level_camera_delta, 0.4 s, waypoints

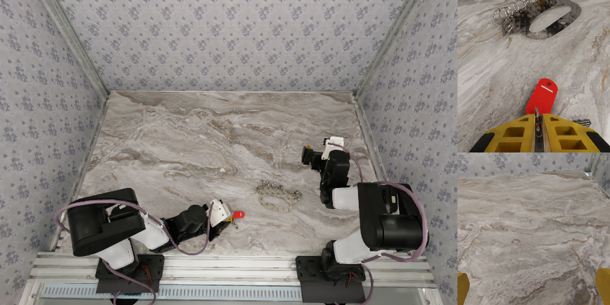R 334 782 496, 14 38 91, 99 -1 -14, 93. L -4 844 274, 76 51 41, 47 2 -88, 3. Camera 871, 0 85 53, 100 0 0

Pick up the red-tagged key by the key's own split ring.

R500500500500500500501 L494508500493496527497
